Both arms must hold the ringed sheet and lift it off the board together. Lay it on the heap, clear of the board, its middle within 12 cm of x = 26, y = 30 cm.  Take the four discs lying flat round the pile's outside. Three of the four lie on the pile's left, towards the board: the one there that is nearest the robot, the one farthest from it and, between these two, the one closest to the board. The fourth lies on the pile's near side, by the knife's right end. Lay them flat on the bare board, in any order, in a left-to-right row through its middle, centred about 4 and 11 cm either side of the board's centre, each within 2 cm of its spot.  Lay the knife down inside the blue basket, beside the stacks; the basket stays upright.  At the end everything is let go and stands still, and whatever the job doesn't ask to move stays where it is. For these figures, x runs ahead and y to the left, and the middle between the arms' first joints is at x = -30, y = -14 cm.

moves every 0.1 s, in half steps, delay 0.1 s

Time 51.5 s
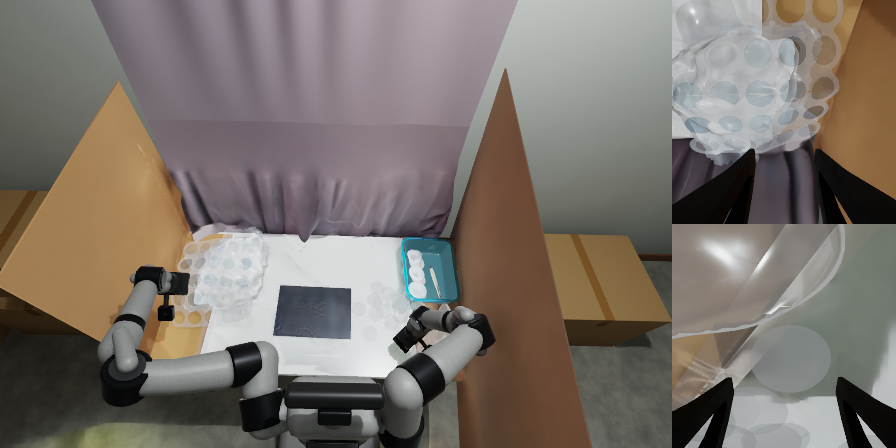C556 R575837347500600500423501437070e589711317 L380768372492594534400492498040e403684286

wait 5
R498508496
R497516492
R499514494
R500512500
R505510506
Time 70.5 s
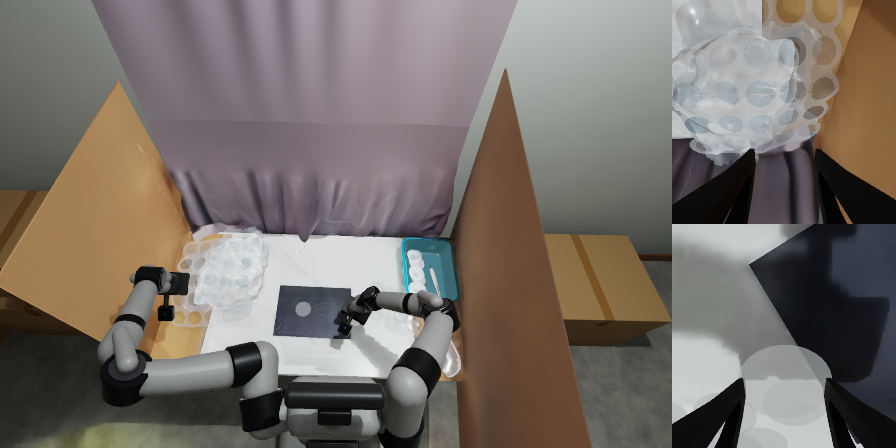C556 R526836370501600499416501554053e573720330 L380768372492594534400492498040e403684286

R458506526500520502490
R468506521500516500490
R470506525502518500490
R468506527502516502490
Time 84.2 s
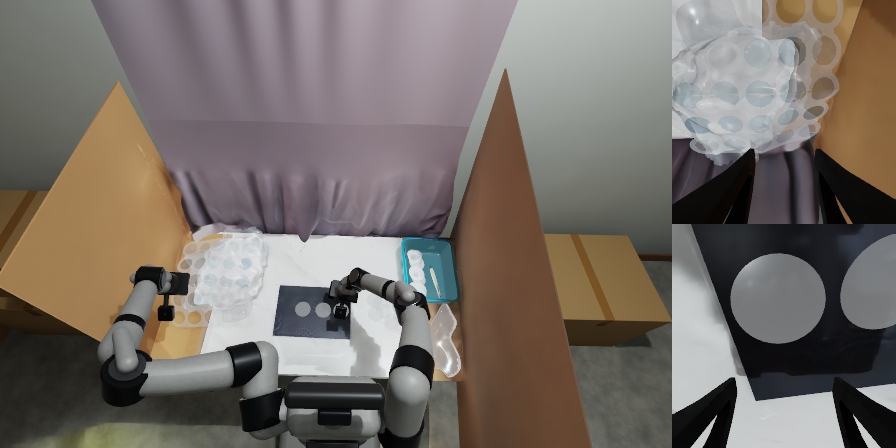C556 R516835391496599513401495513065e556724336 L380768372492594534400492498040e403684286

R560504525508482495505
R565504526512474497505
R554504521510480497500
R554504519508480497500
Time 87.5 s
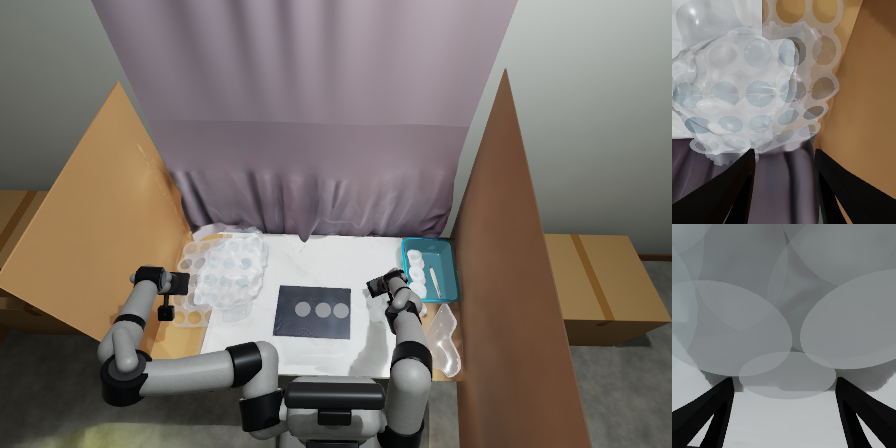C556 R552842406486594531409500458069e552735334 L380768372492594534400492498040e403684286

R496508500e510502503
R494508499e512502503
R498508496498502498473
R505508493498502498473
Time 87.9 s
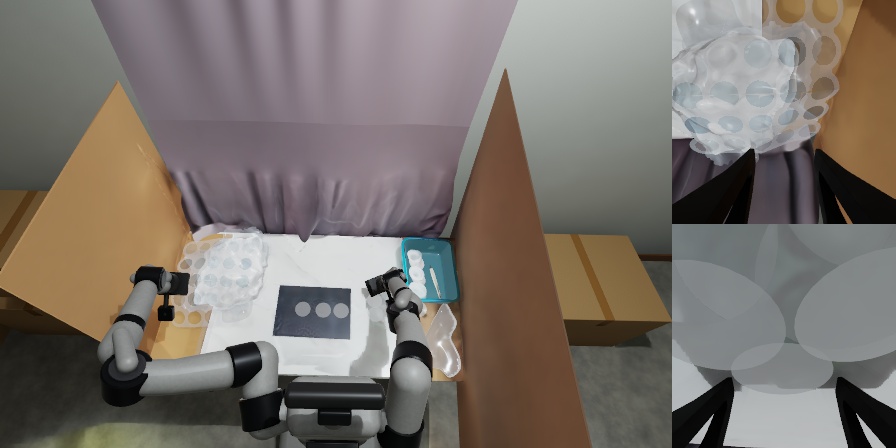C556 R551842407485593532409500458064e553736335 L380768372492594534400492498040e403684286

R499508492498502498484e504502500
R501506494498502498491
R499506494498500500491
R501506494498500500491
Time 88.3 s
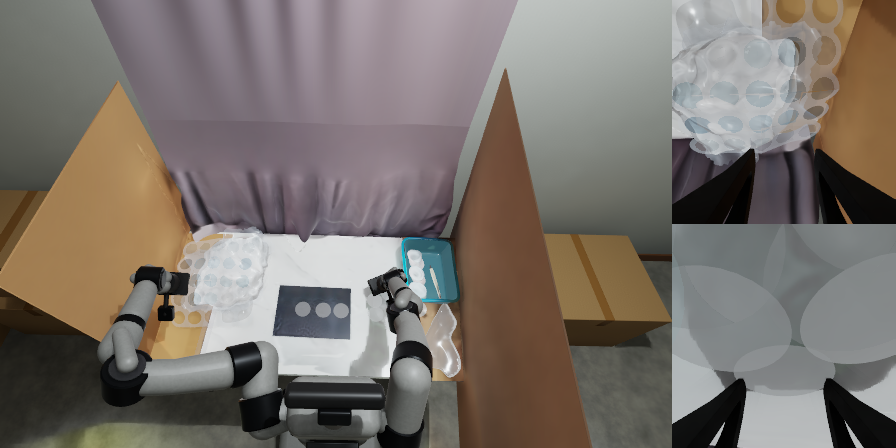C556 R551842407486594532409500459053e552736335 L380768372492594534400492498040e403684286

R496504498
R490500503
R486496505e500498504
R481492508e508494503
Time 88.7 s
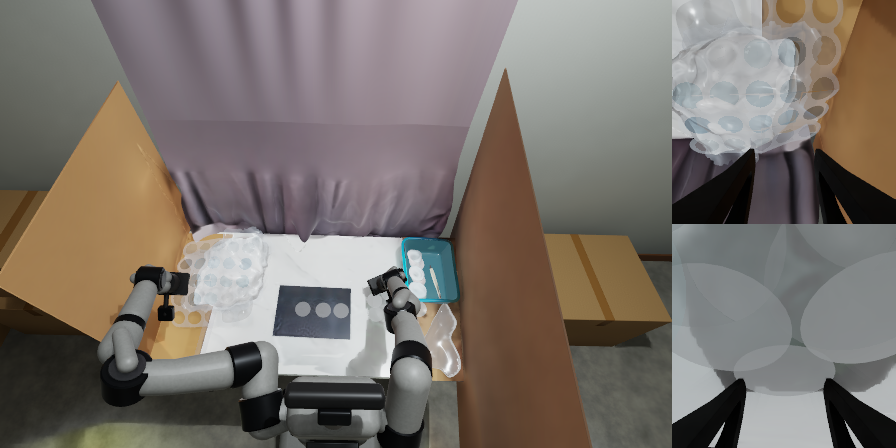C556 R551842407487594531409500459053e551736335 L380768372492594534400492498040e403684286

R485466509
R489440511
R499446516
R522462526506502495490
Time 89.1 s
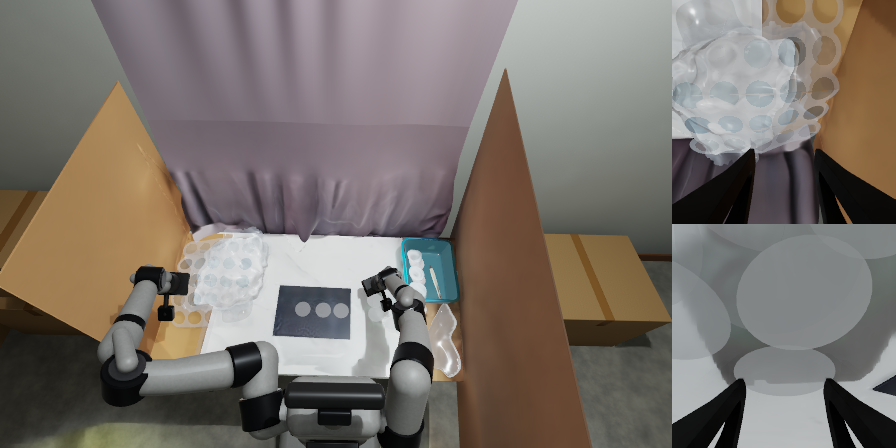C556 R544839405483594529409497458053e556732335 L380768372492594534400492498040e403684286

R521484514504502496490
R509494505
R507492509
R507492509
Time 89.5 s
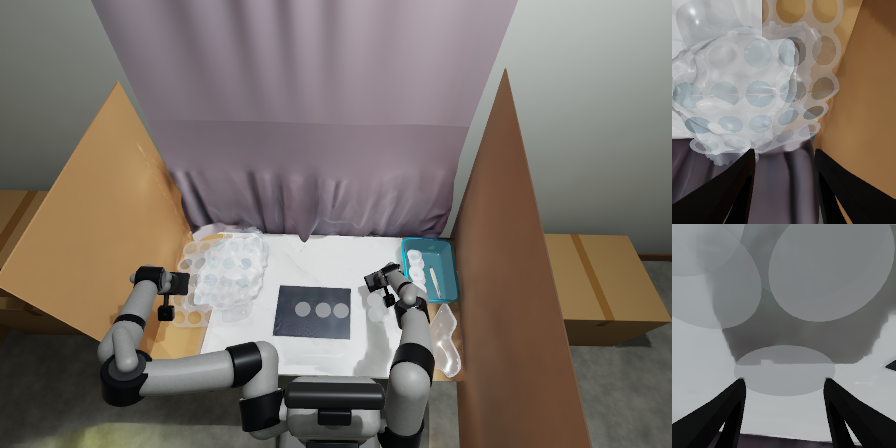C556 R547836407485594530409499458053e557729335 L380768372492594534400492498040e403684286

R503492508
R503494506
R504496504
R502496504
R500496504
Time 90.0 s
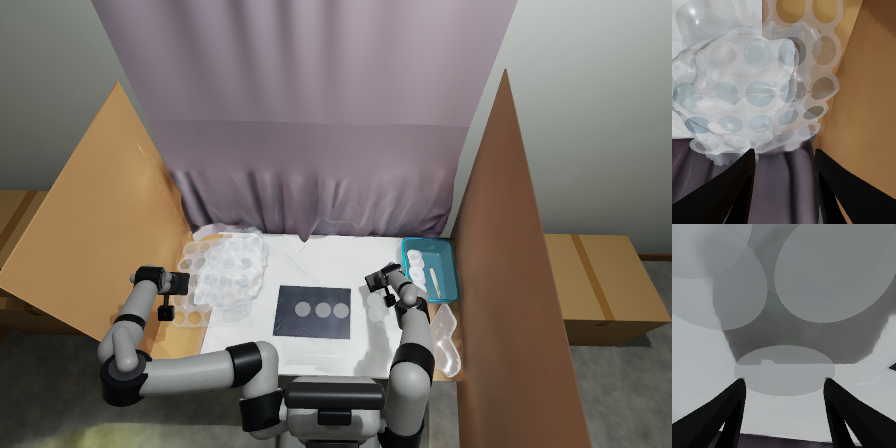C556 R548836407486594530409499459053e558729335 L380768372492594534400492498040e403684286

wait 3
R469498493
R440496485
R424494479
R450496484
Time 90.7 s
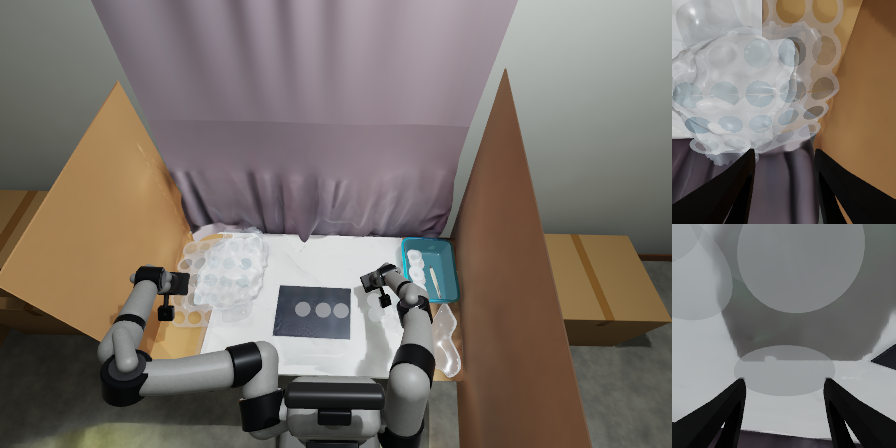C556 R540835406486594531409500459053e559727335 L380768372492594534400492498040e403684286

R457496486
R454498482
R428498476
R446500483
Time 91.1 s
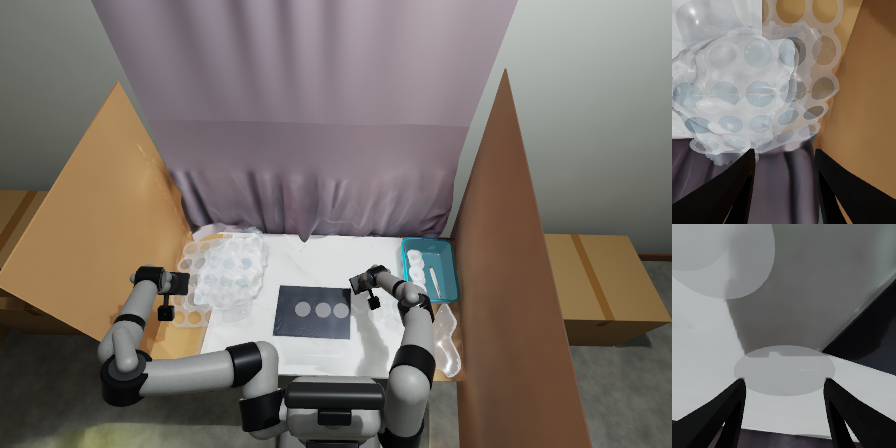C556 R530834404486594532408500460053e559725335 L380768372492594534400492498040e403684286

R448500483
R440500481
R426500477
R442500481
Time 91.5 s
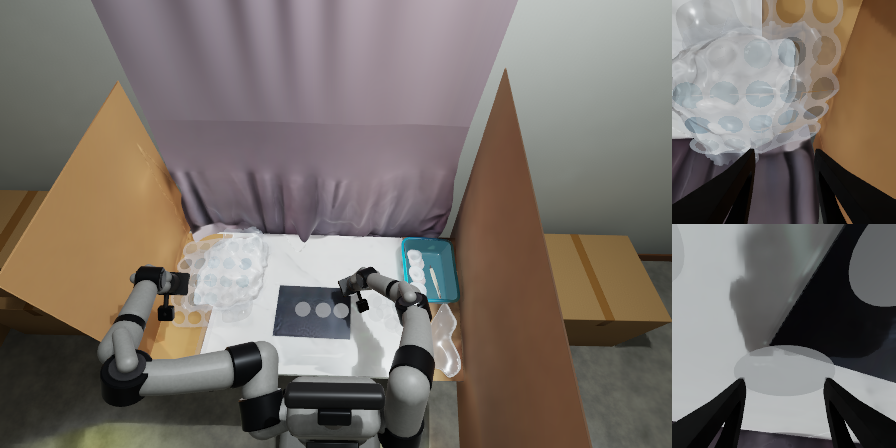C556 R520833401487594532408500460053e557725336 L380768372492594534400492498040e403684286

R442502481
R436502482
R426504477
R434502480
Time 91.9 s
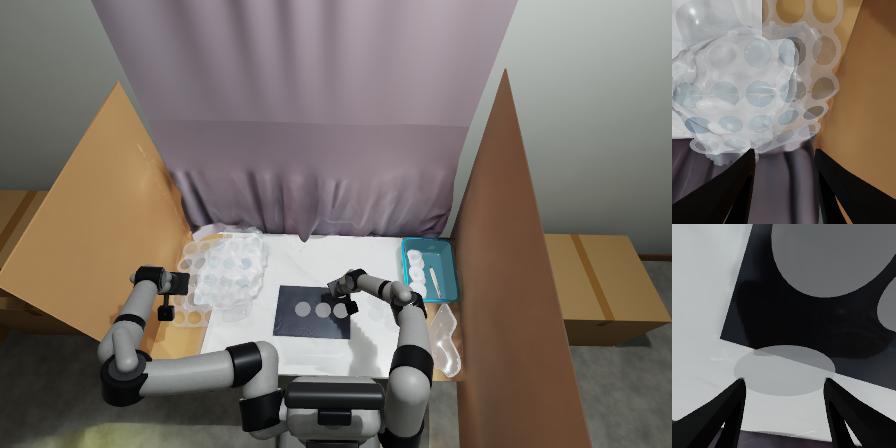C556 R509833398488594532409502460053e554725336 L380768372492594534400492498040e403684286

R436504480e468502503
R434504480e462504503
R424506477
R438502484
